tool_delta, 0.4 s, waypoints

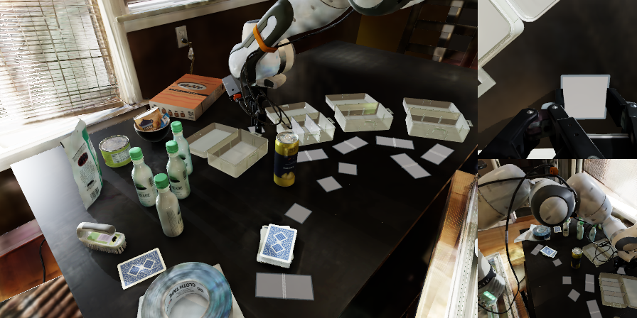R 42 536 891, 0 100 0, -23 -1 97, 48. Camera 546, -2 60 80, 100 3 0

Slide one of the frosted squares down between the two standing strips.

R497422356500500526460
